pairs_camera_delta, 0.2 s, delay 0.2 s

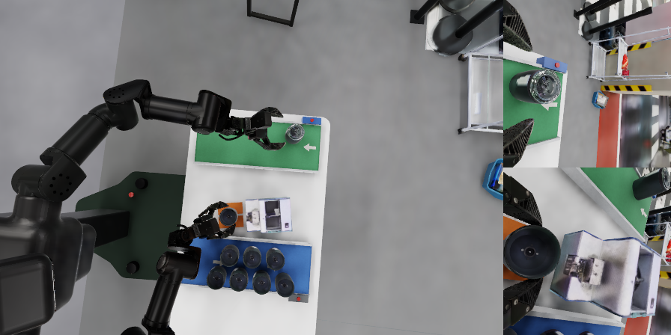R -77 190 1208, 67 -19 72, 35 93 -7, 75. L 135 -141 1144, 83 -1 56, 7 99 -8, 94. Camera 1283, -1 -8 -100

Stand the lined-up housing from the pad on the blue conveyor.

R: position x=+0 y=+0 z=-13 rotation rx=+0.0 ry=-0.1 rz=+0.1 grip=-47 | L: position x=+14 y=+1 z=+14 grip=-1
